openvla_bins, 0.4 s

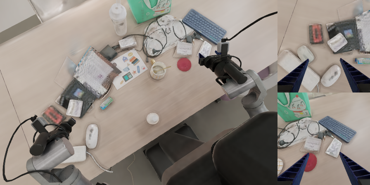R 363 -208 832, -13 -67 73, 99 -14 4, 87. L -364 163 752, -35 -17 92, 70 -70 14, 91. Camera 928, 0 -18 -98

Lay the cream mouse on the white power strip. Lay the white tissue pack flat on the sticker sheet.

141 115 150 101 138 179 212 102 155 143 106 149 86 225
